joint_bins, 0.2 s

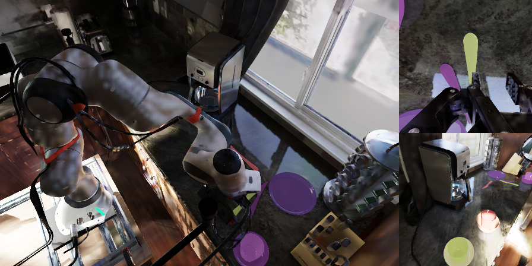R joints -21 10 -19 -130 28 147 -70, 446 -353 74, 25 4 -97, -10 99 2, 38. Camera 107 -614 915, 37 54 -76, 82 -57 0

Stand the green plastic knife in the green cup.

126 129 129 130 130 128 124 110
